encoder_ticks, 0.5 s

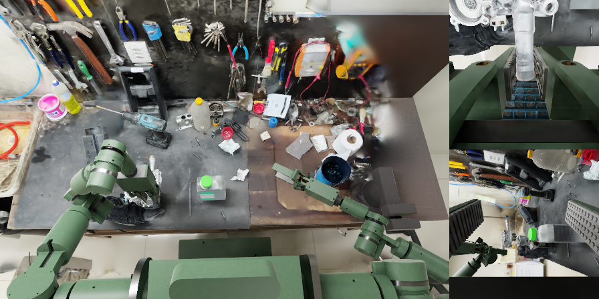R joints 96 -36 43 127 35 -9 -95, 377 -179 303, 54 81 -21, 1 -26 -97, 85. L joints -137 -89 138 -123 -72 139 -100, 291 244 289, -14 -3 -99, 1 -100 3, 18. Camera 69 -7 1296, 36 0 -93, -2 -100 -1
3141,1634,2532,3492,2444,1948,970,85,494,1036,3614,646,1225,3626,913,18

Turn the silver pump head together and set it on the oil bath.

3138,1632,2536,3494,2442,1944,972,85,495,1055,3607,635,1209,3631,909,0
